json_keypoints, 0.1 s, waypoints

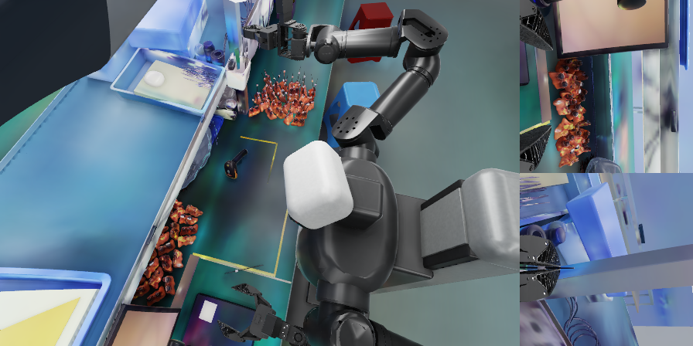R 439 -632 532, 85 -47 -23, -51 -85 -14, 2. L 272 238 218, 96 -12 -27, -13 -99 -2, 92. Camera 156 229 1109, 12 -46 -88, -97 -25 0
{"right": {"points": [337.1, -575.5, 560.2, 444.7, -622.7, 533.6, 433.8, -641.0, 530.7]}, "left": {"points": [157.2, 251.5, 249.7, 265.0, 181.8, 216.6, 279.2, 293.3, 218.8]}}

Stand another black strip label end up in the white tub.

{"right": {"points": [337.5, -575.9, 505.2, 444.8, -623.2, 477.9, 434.7, -640.2, 475.2]}}
